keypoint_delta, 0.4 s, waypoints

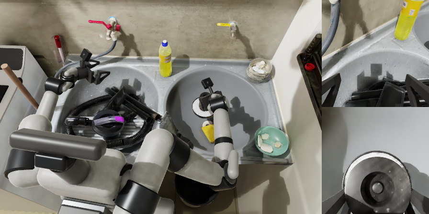R 208 947 651, -19 80 56, 92 -5 39, 59. L -293 809 753, 71 38 60, 66 -3 -75, 89. Base. Camera 963, -2 84 55, 100 2 0

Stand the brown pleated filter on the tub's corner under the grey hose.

R430401549472495448406502477 L497506499507492456547491474 B500500500
